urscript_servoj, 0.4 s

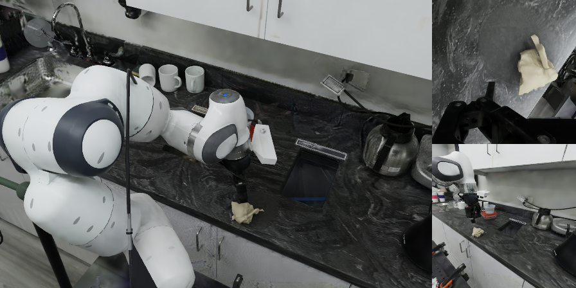R joints -33 -30 33 -165 13 144 -136, 361 -53 103, 8 -16 -98, -86 -51 1, 88. Camera -344 -322 986, 65 33 -68, 46 -89 0
servoj([-0.5845, -0.5194, 0.5816, -2.8742, 0.2319, 2.5128, -2.3695])
rq_move(1)

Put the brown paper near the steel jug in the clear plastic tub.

servoj([-0.5514, -0.5502, 0.5350, -2.9241, 0.2505, 2.5382, -2.4415])
rq_move(0)
